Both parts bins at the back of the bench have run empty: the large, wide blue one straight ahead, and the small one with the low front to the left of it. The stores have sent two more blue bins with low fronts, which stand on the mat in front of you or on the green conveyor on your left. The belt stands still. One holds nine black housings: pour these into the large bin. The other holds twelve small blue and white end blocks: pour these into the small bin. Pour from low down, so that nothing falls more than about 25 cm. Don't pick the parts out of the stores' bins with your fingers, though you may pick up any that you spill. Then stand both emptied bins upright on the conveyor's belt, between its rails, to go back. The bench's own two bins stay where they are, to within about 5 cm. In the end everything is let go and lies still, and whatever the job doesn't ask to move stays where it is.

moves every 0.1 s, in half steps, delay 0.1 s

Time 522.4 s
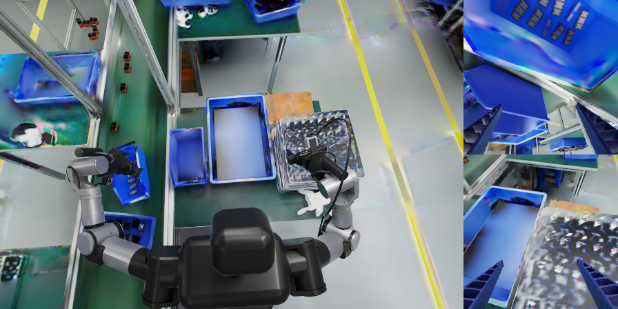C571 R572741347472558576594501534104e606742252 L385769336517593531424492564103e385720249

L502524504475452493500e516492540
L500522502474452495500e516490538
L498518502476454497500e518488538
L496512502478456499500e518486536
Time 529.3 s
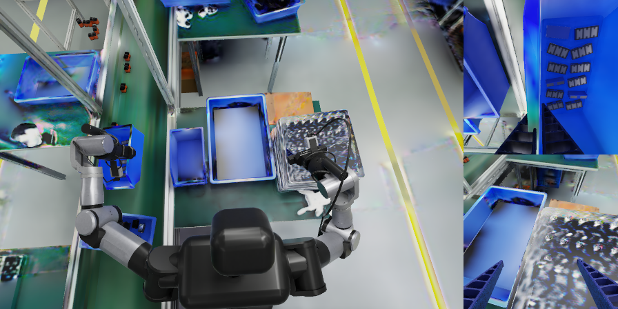C571 R572741347472558576594501534104e606742252 L382755342507598521400506506008e388703262

L510300515545548511493e484440468
L512336503537540512493e487452470
L508396497523524509493e492470481
L506456499512510503493e497490492
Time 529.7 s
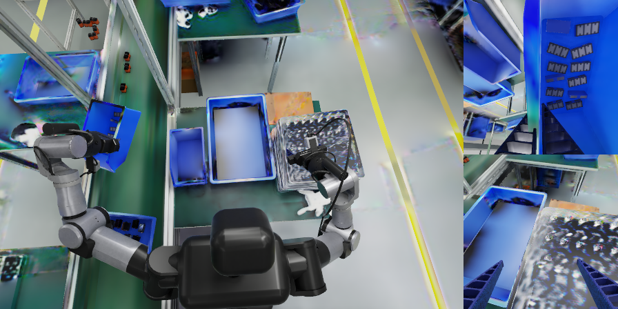C571 R572741347472558576594501534104e606742252 L384720344511589544407493536008e385692256

L504490502
hold
L502496504
L502496504
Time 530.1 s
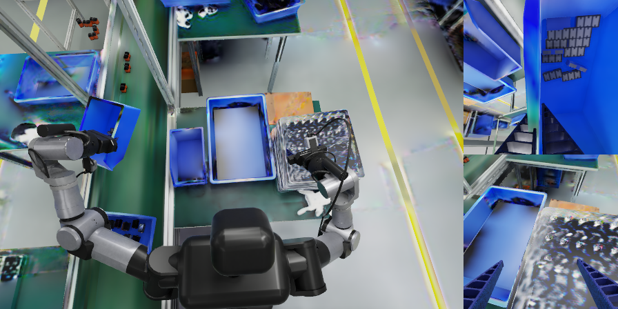C571 R572741347472558576594501534104e606742252 L384717344511588546408492538008e384691255

L502496504
L502498504
hold
hold
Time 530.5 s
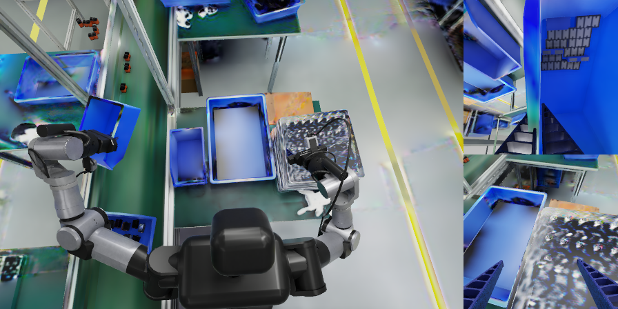C571 R572741347472558576594501534104e606742252 L384716344511588546408491538008e384691256

L510506503500504500493e502504504
L537520508498518498493e505514513
L573538516499534494493e511528525
L607554518499550490493e516542534
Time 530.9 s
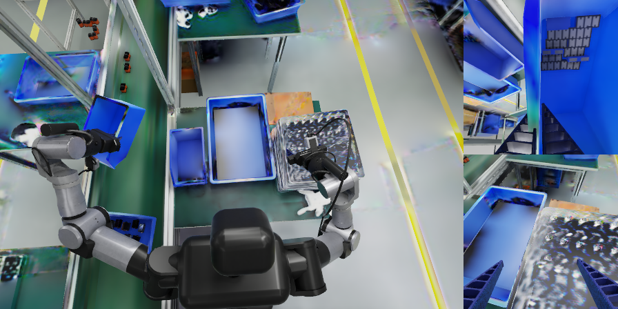C571 R572741347472558576594501534104e606742252 L390719346516588545412492547008e385693257

L629562515502560486493e522552539
L646564509506566483493e528560539
L655560502510568479493e532564538
L658550492513566475493e536566536
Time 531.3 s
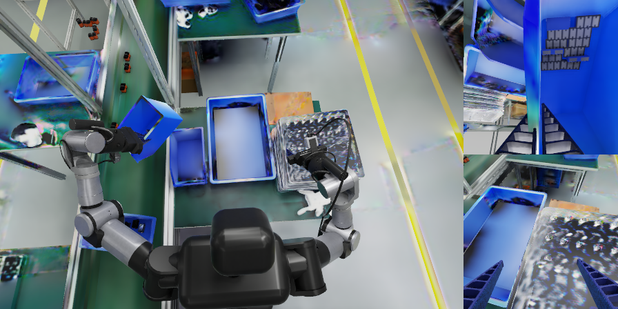C571 R572741347472558576594501534104e606742252 L417731348543583535441497580008e390704265

L651536485517562474493e541562533
L633526479517556474493e539556527
L611516476517546476493e536548520
L583508479512532479493e527536513
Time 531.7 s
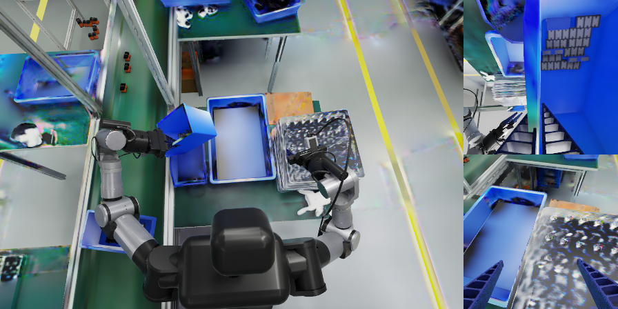C571 R572741347472558576594501534104e606742252 L446738345568570520479492597008e397716271

L550502486508518487493e515522506
L521498494503508494493e507508505
L506496497
L502496498
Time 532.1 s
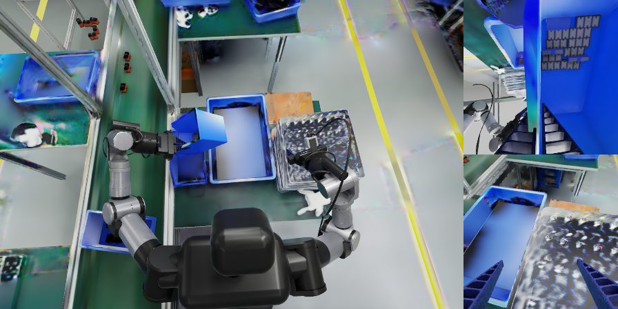C571 R572741347472558576594501534104e606742252 L455739343575565515490489599008e401720273

L504496498
L504498498
L504498496
L502498496
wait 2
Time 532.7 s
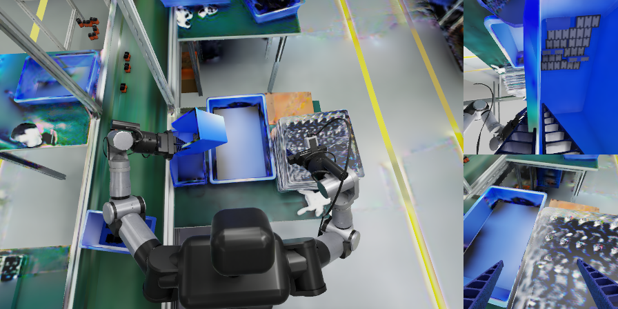C571 R572741347472558576594501534104e606742252 L455739343575564515490489599008e401720273

hold
L500500500499500494493
L498502500499498490493
L494506501498496480493
L492506503499494472493
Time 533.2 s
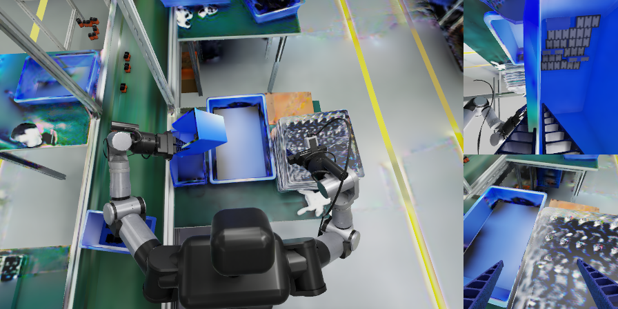C571 R572741347472558576594501534104e606742252 L455739343579560515489490599008e401722272

L489506505498492468493e488520479
L486506502498492468493e488518479
L482512502497492472493
L484512500495492469493
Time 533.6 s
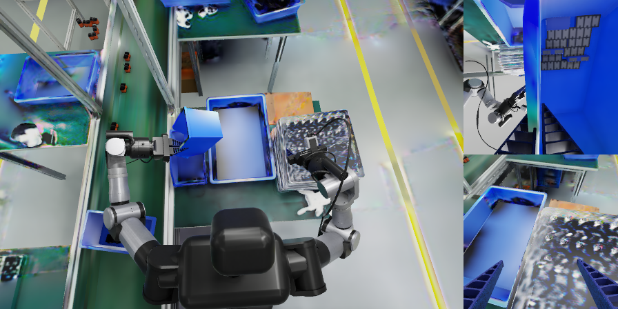C571 R572741347472558576594501534104e606742252 L453739343589541518483493598008e400726268

L488504501498490468493
L486506500498490468493
L486508500498490468493
L486506498495492469493
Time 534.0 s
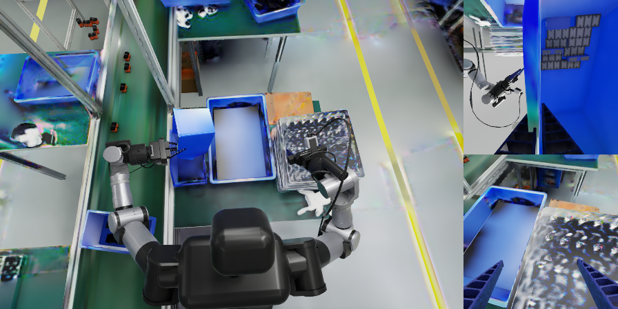C571 R572741347472558576594501534104e606742252 L450741343595521524476499597008e401733265

L490504499498496482493e499510490
L490504499498496482493e499508490
L490506499498494480493
L492510497496494481493
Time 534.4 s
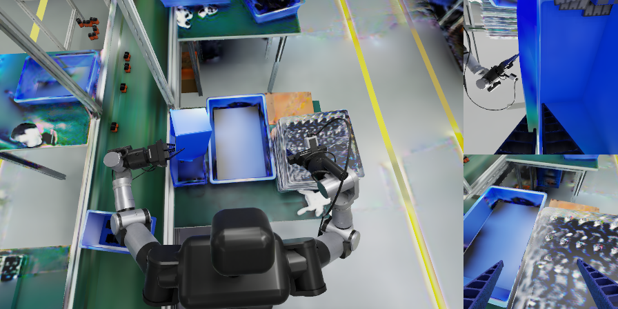C571 R572741347472558576594501534104e606742252 L448741343596505527472504596008e402736264

L492500497499494478493
L488494497499492472493
L488490497499492472493
L488486497499494474493
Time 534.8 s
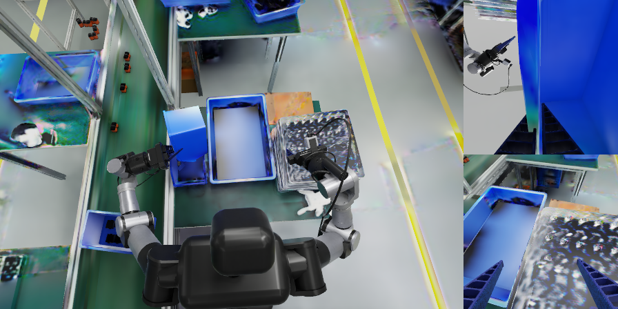C571 R572741347472558576594501534104e606742252 L446740343594489533469510594008e405740262

L490486497500496480493
L494494497499498488493
hold
L500502496
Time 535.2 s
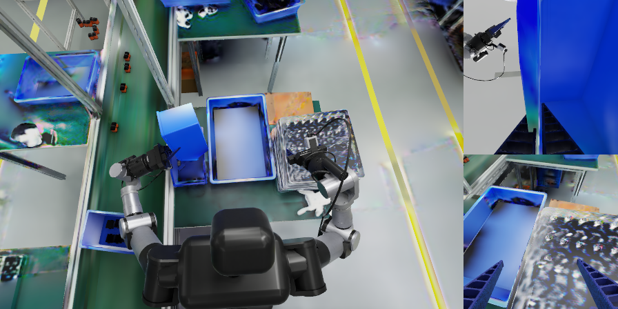C571 R572741347472558576594501534104e606742252 L444737343591478536467514593008e406743261

L502504496
L502504496
L502502496
L502502496
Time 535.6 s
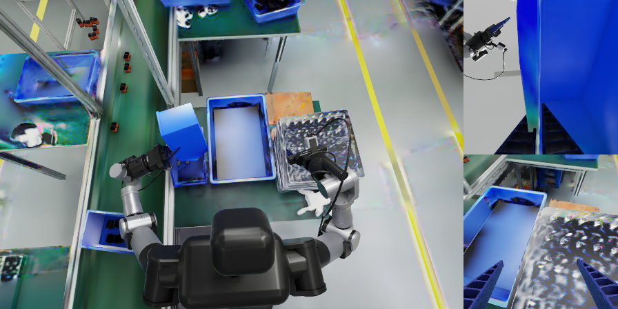C571 R572741347472558576594501534104e606742252 L444737343591477536467514593008e406743260

L502502496
hold
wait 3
L489494505499498508493e490488503
L456474517499496526493e465458508
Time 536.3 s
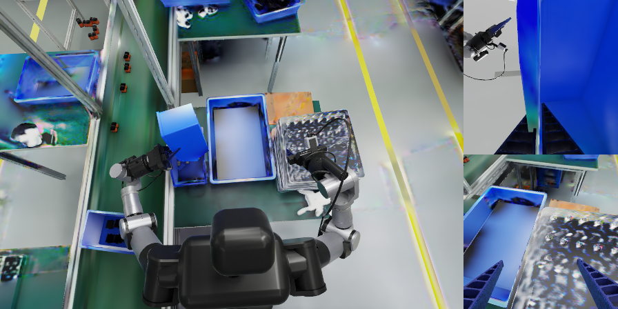C571 R572741347472558576594501534104e606742252 L444737343591478535467514593008e405742260

L408446534500488550493e436414513
L373410540501480561493e422384509
L359392534503472561493e428376496
L372394524504472551493e445390488
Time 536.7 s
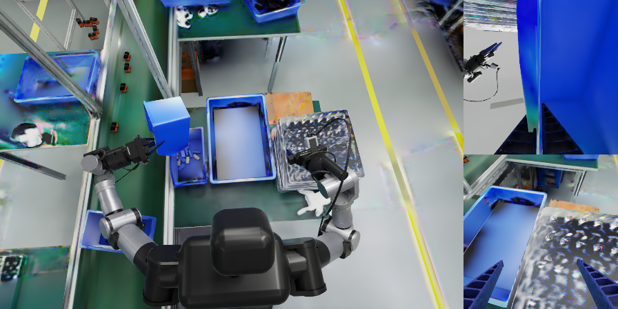C571 R572741347472558576594501534104e606742252 L425726348589510544456503590008e395727261

L414422512502478532493e467426488
L463464504501490512493e487470492
L492496503
L496498504
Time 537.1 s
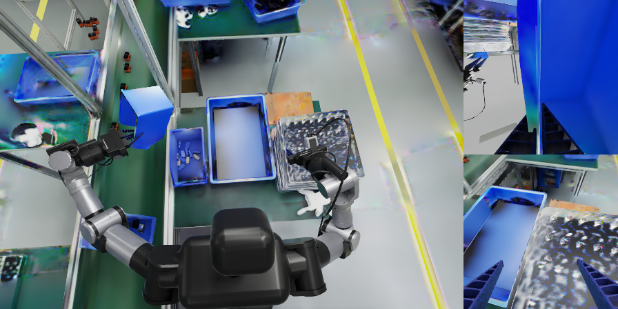C571 R572741347472558576594501534104e606742252 L411714350580526553447492584008e388713260

L496496504
L496498502
L496498502
L496498502
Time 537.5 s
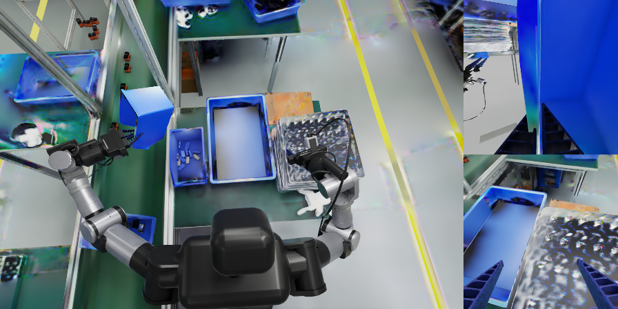C571 R572741347472558576594501534104e606742252 L411714350580526553447492584008e388713260

L498496502
hold
L494522501493498507493e498500496
L476582499477492522493e493498489
L447658488455484541493e490500483
L412714462437478555493e487500476
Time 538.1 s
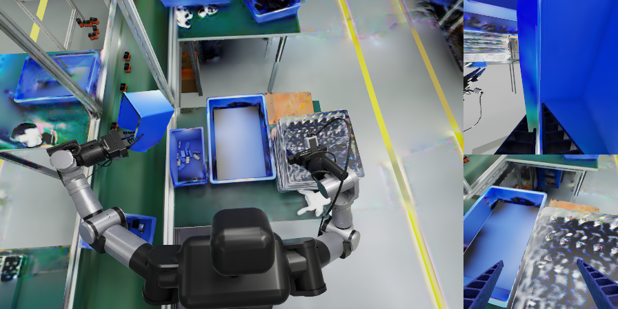C571 R572741347472558576594501534104e606742252 L407725350574541553443495582008e387713259

L379726430432476565493e485496474
L356710403432476567493e485494472
L354672389440480564493e487494474
L373622395454486553493e488494479
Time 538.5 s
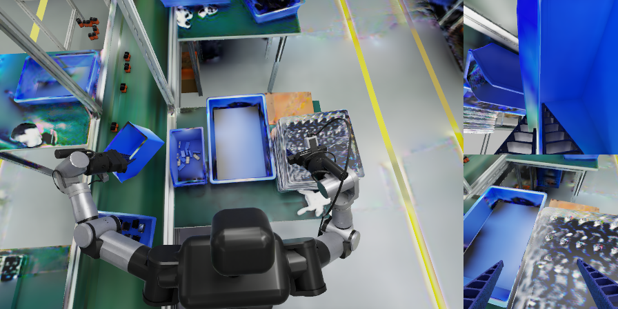C571 R572741347472558576594501534104e606742252 L382768335536587532430503571008e384712254

L418568428470492533493e493496487
L465528468486496513493e498498496
L491506493
L496500498
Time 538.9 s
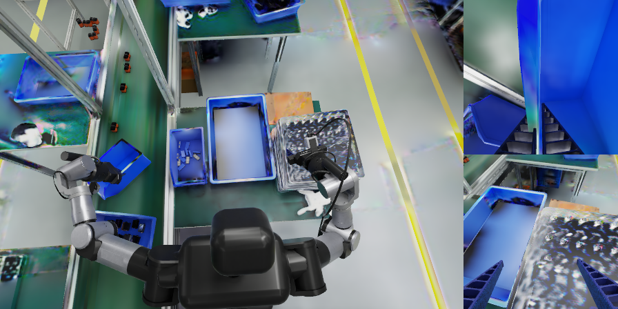C571 R572741347472558576594501534104e606742252 L368780324517597518426501567008e383711251

L496502498
L496502496
L496504496
L496502496
L496502498
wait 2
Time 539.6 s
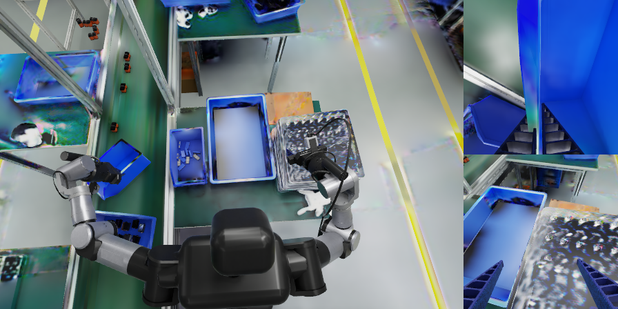C571 R572741347472558576594501534104e606742252 L367780324516597517426501567008e383711251

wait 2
L502508498498502502493
L504518498498502504493
L510526499496502504493
L510528497494502503493
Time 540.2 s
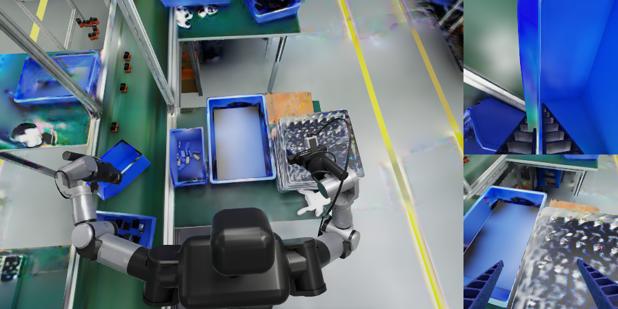C571 R572741347472558576594501534104e606742252 L368783323515598516426500567008e383712252

L510528499496502504493
L508526501496502504493
L506528499
L504526498
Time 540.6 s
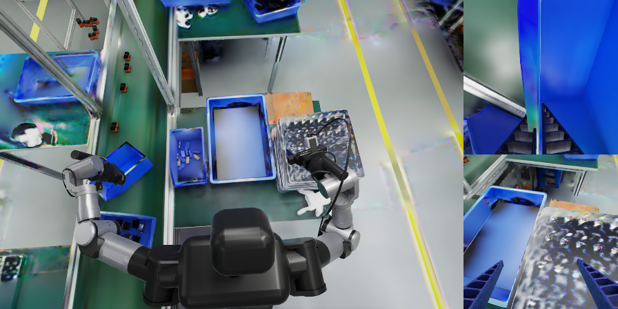C571 R572741347472558576594501534104e606742252 L369788323512598512427501568008e384714253

L500518500
L498514498
L500508500500500500523
L500504500500500500523
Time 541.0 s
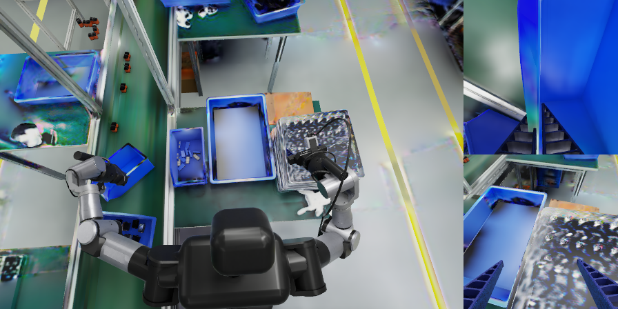C571 R572741347472558576594501534104e606742252 L369791323512599512427501568010e385715253

L500502500500500500517
hold
hold
hold
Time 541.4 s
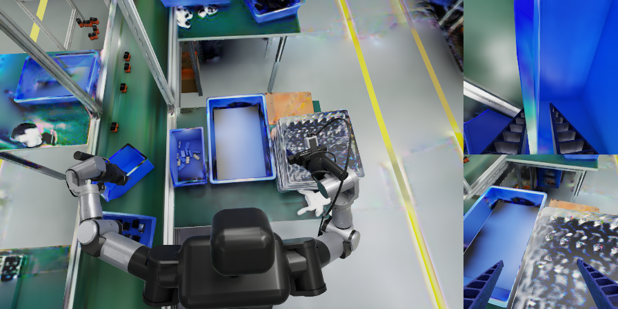C571 R572741347472558576594501534104e606742252 L369791323512599512427501569029e385715253

hold
L500494498500500500515
L500484498500500500515
L500474498500500500509
L502472500
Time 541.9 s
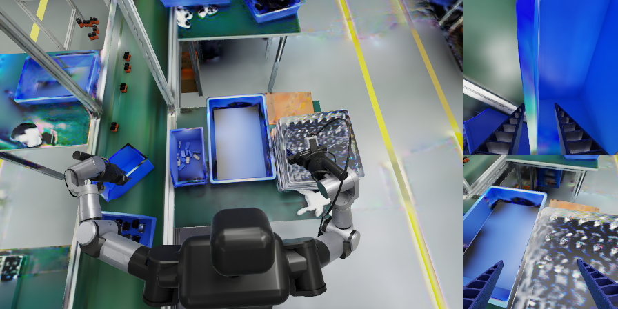C571 R572741347472558576594501534104e606742252 L369789323512599512427500568043e385715253

L502470500
L504468500
L502468500
L502470502
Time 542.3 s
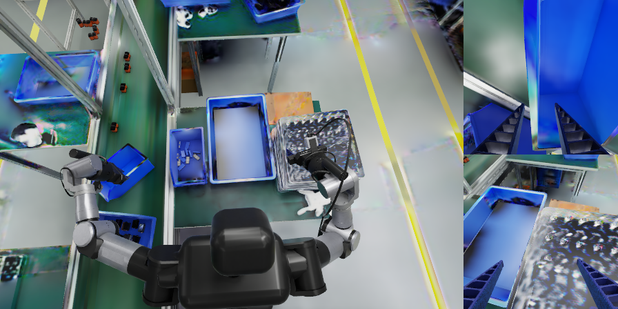C571 R572741347472558576594501534104e606742252 L369783323512599512427501568044e384712252

L502470502
L502468500
L502468500
L502468500502498498500
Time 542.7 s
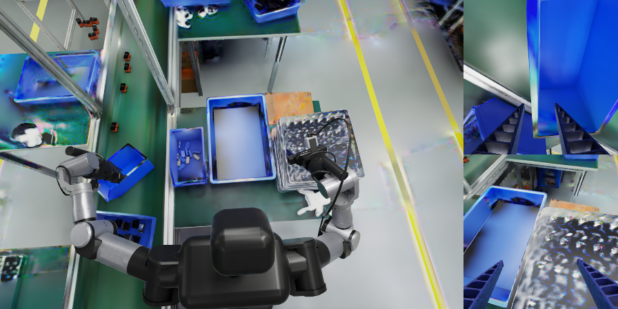C571 R572741347472558576594501534104e606742252 L369778323512599512427501568044e383709252

L504470498502496496500
L500470496505496494500
L503472494505496493500
L501472494505496494500
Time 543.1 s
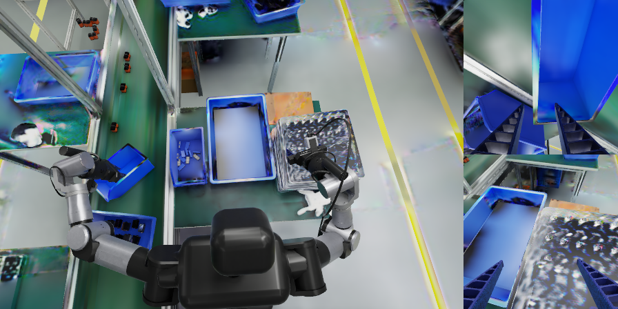C571 R572741347472558576594501534104e606742252 L369771323515598515425501566044e382707250

L501472494505496494500
L501472494505496494500
L501472494505494493500
L503472494505496493500
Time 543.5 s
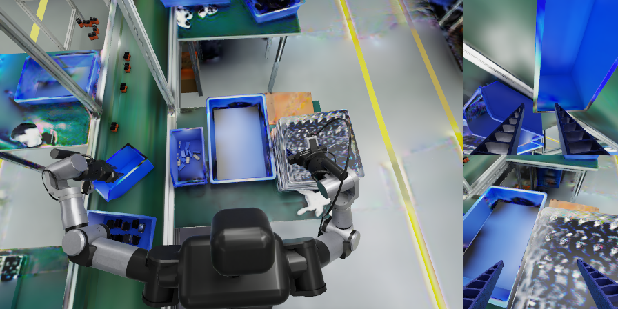C571 R572741347472558576594501534104e606742252 L369766322519596520423502564044e381704247

L501472494505496494500e494476483
L501470494505496494500e494474483
L499474492503494494500
L503474494505494494500
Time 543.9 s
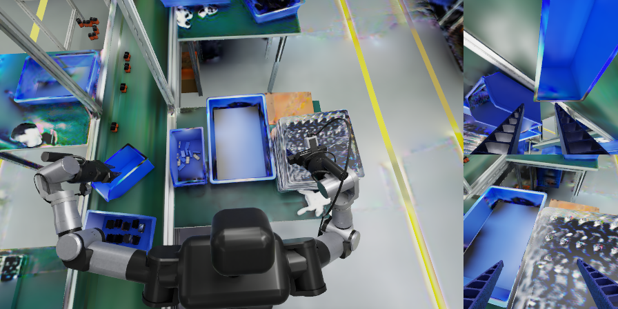C571 R572741347472558576594501534104e606742252 L370759322522594524421503561044e379701244

L500474496505496494500
L500474496505496494500
L500486496
L498494498
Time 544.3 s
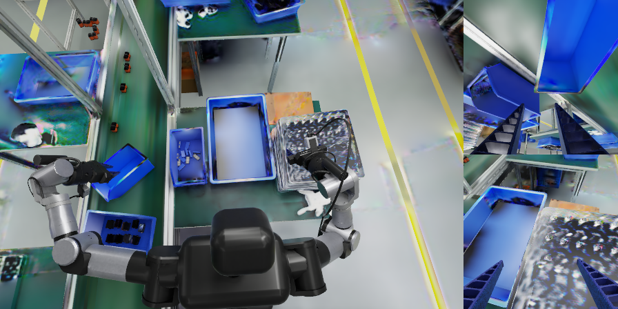C571 R572741347472558576594501534104e606742252 L370754321525593528419504559044e379699241

hold
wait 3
L502504496498498498500e500502500
L502512486494494495500e498504496
L499522472489486491500e497506490
